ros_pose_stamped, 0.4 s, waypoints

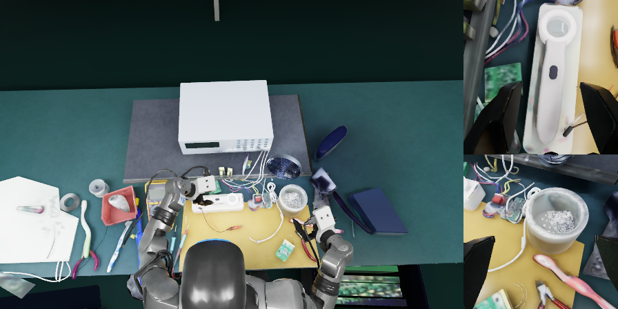R 228 -272 153, 74 34 -58, 37 -93 -6, 82. L 327 40 96, 5 -59 -80, -99 -12 3, 49. Camera 22 -18 1067, 43 -2 -90, -4 -100 0
right_pose: {position: {x: 0.2283, y: -0.2725, z: 0.1527}, orientation: {x: -0.876, y: -0.155, z: -0.442, w: 0.114}}
right_gripper: {position: 0.0818}
left_pose: {position: {x: 0.3273, y: 0.0401, z: 0.0960}, orientation: {x: 0.713, y: -0.628, z: 0.226, w: 0.217}}
left_gripper: {position: 0.0488}

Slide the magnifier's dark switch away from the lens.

left_pose: {position: {x: 0.3336, y: 0.0248, z: 0.0978}, orientation: {x: 0.693, y: -0.654, z: 0.218, w: 0.213}}
left_gripper: {position: 0.0480}
